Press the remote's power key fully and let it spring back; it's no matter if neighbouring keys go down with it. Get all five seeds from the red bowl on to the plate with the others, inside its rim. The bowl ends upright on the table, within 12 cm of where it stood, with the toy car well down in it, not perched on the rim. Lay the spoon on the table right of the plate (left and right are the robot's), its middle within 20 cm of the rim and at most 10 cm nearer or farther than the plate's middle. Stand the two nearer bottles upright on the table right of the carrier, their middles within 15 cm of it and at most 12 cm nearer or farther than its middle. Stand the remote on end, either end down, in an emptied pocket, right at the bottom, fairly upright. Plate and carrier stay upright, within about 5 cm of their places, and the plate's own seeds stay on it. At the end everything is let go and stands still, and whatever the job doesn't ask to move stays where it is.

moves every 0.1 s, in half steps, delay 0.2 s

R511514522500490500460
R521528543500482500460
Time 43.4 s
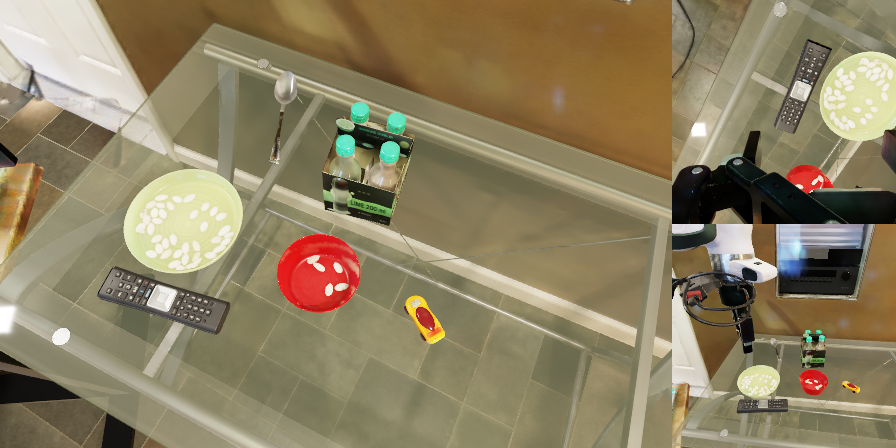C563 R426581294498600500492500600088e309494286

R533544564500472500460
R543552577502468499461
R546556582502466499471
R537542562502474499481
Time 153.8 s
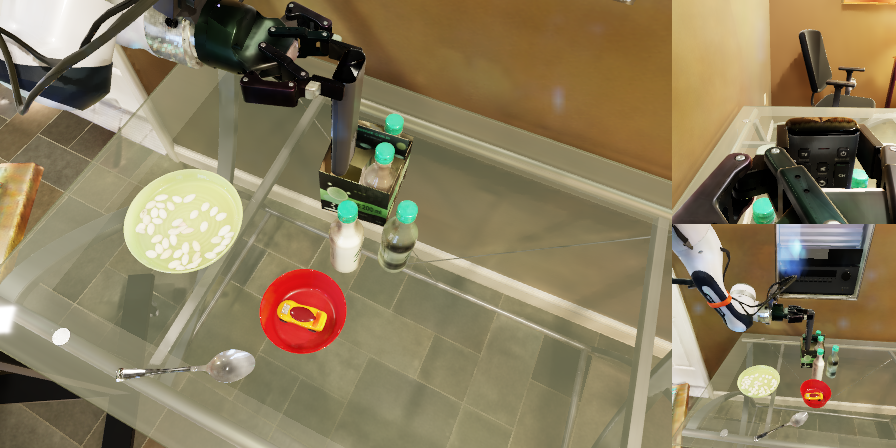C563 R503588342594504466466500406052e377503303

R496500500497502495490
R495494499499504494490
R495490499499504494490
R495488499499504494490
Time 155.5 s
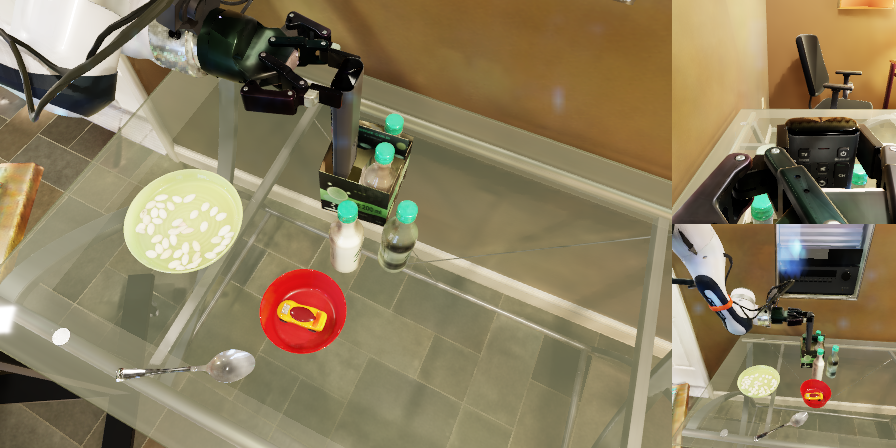C563 R502590342594501465465501406052e379505305

R507562503
R509550504
R510542506
R510536506
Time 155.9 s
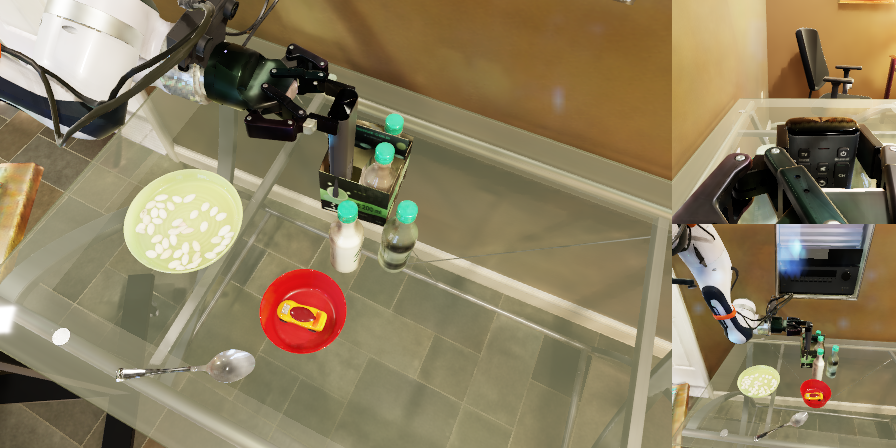C563 R501602341594501465465501406052e385510307

R509532504
R509526504
R507522503
R507520503
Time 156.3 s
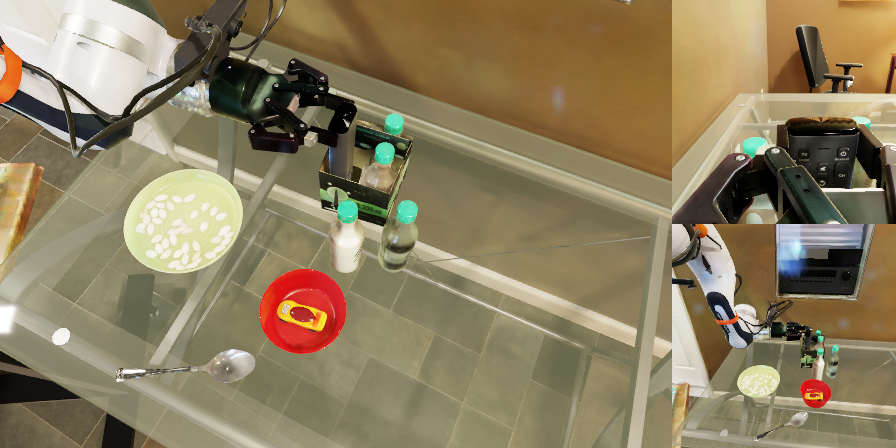C563 R501608341594501465465501406052e388513308

R507518503
R507518503
R507514503
R507508503
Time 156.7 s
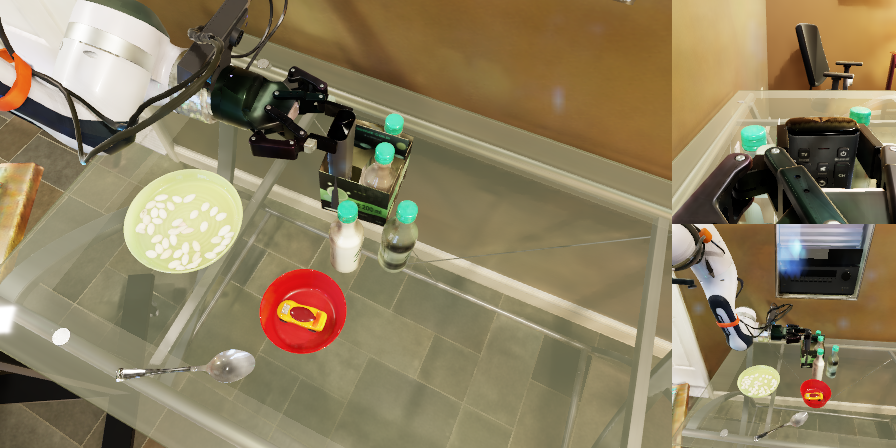C563 R501611341594501465465501406052e390515309

R507504503
R508500502
R508500502
R508500502
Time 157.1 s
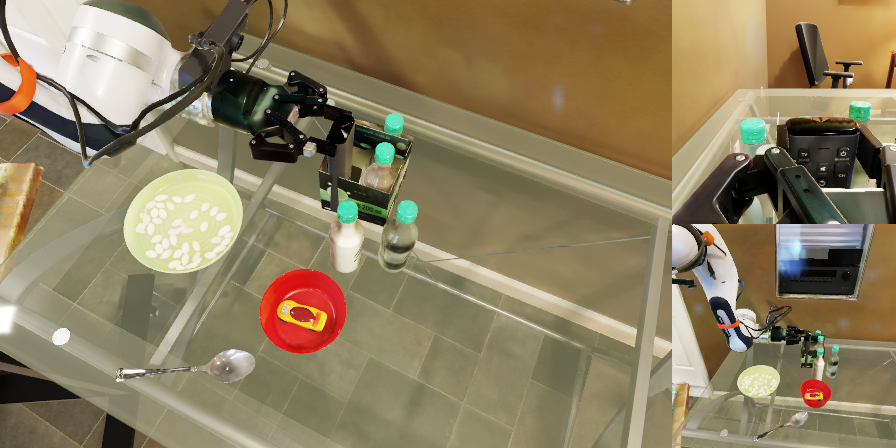C563 R501612341594501465465501406052e391516309

R507500503
R504502502
hold
hold
hold
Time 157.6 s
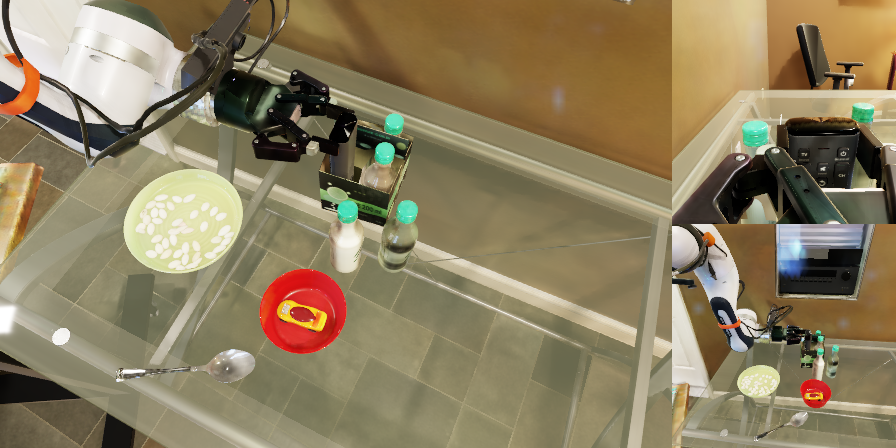C563 R501612341594501465465501406052e391516309

hold
hold
R500498500498500501515
R500498500498500501515
R500498500498500501515
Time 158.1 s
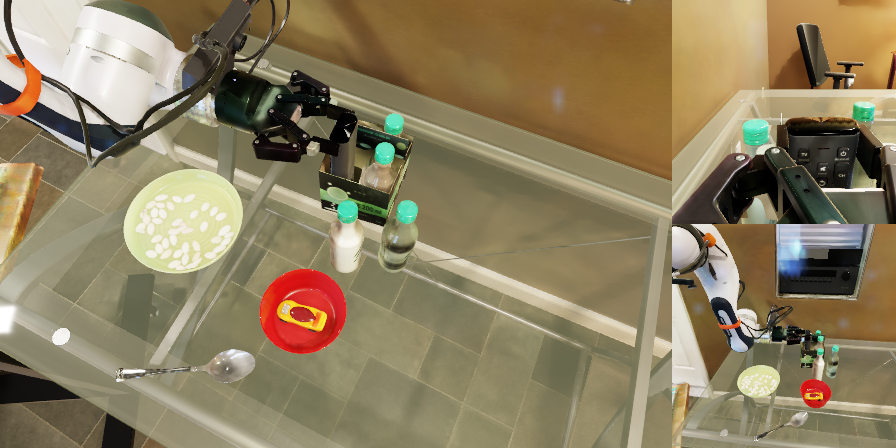C563 R501613341594501465465501406052e391516310

R500500500498500501509
hold
hold
hold
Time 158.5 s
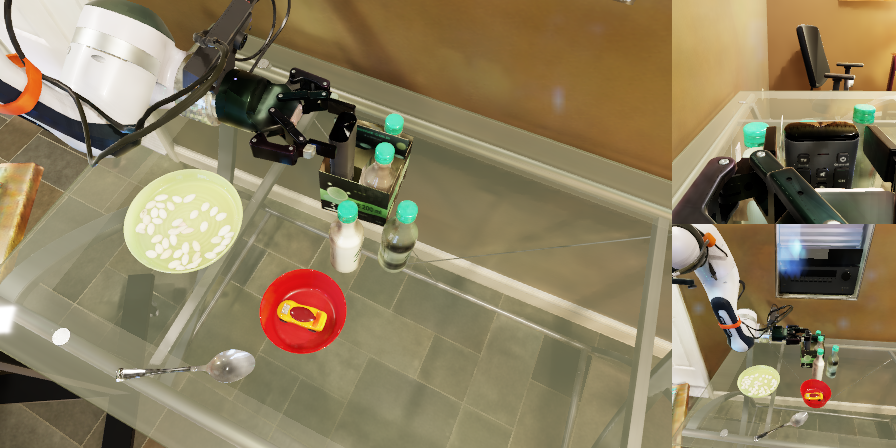C563 R502612341594500465465501406066e391516310

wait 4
R476490507
R461480512
R451474515
R446466511
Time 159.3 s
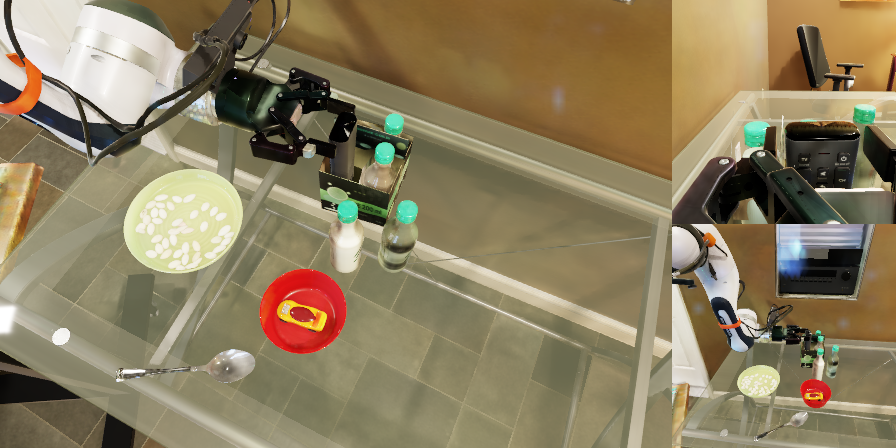C563 R501612342594500466466500406066e391516310

R446464504
R451466499
R456470496
R461472493
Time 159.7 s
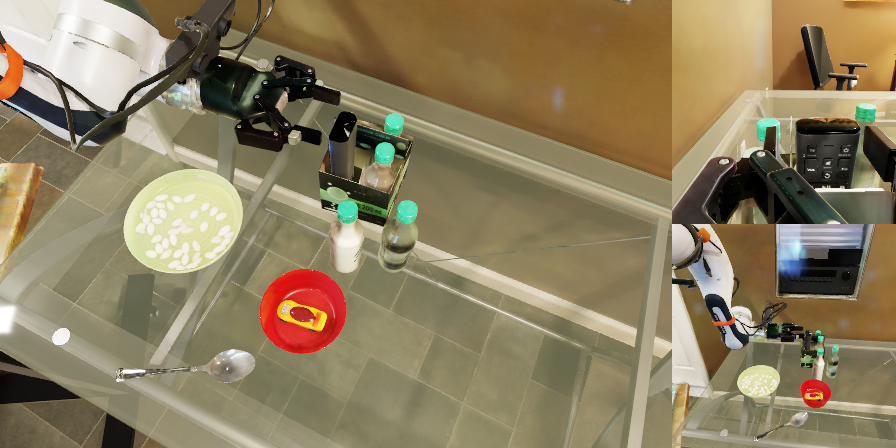C563 R496610346594501467467500406066e388514311

R465474493
R465476493
R465476493
R468478493
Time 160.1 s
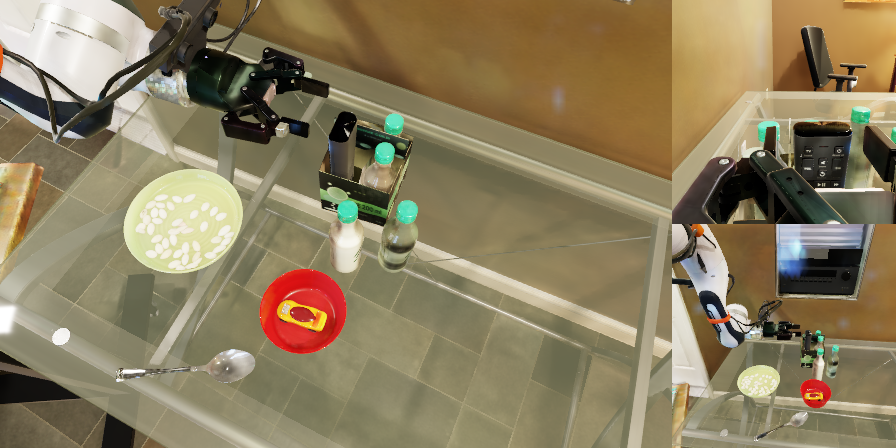C563 R493608347594501467467500406066e386512311

R473480493
R478484490
R481486488
R484488489
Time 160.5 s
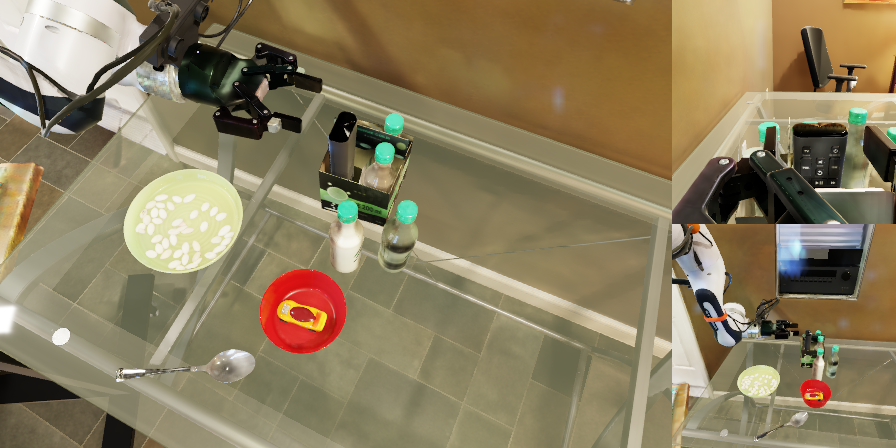C563 R491606347594501467467500406066e384510311

R484488489
R486488492
R490490494
R495494496
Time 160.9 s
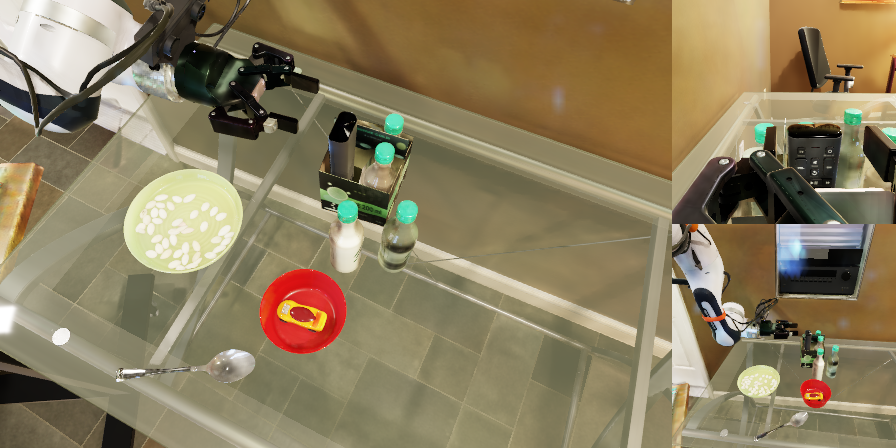C563 R490606347594501466466500406066e383510311

hold
hold
R503504501
R503504501
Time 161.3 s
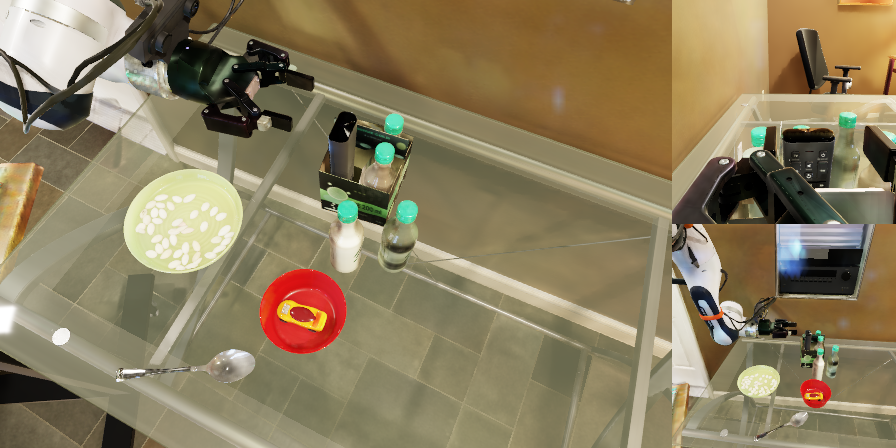C563 R488604346594500465465500406066e382509310

R503504501
R503504501
R503504501
R503504501
R503504501
R503504501
R503504501
R503504501
R503504501
R503504501
R503504501
R503502501
hold
R504500502
R502500503
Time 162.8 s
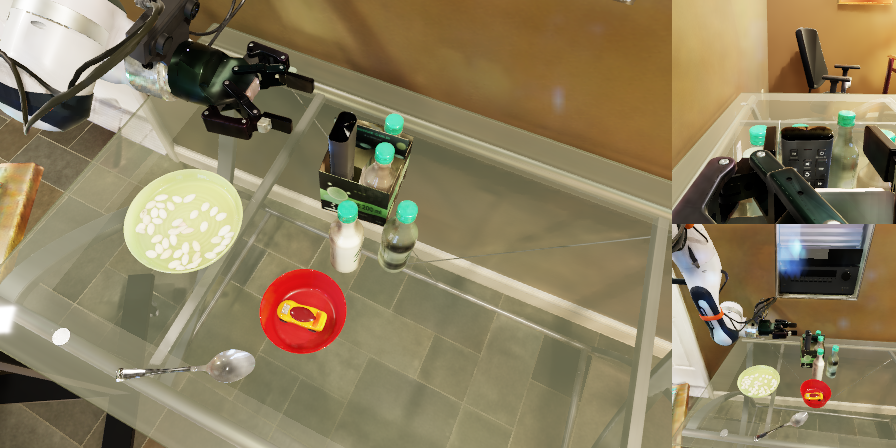C563 R488605346594501465465500406066e382509310

R502500503
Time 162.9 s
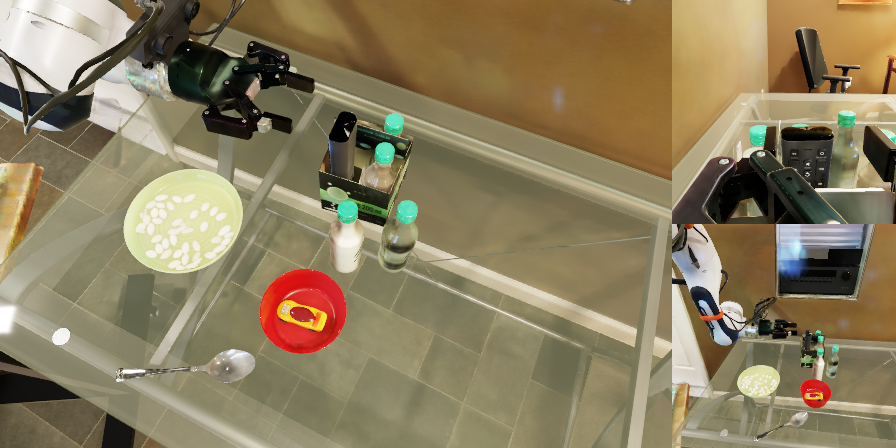C563 R488605346594501465465500406066e382509310

done
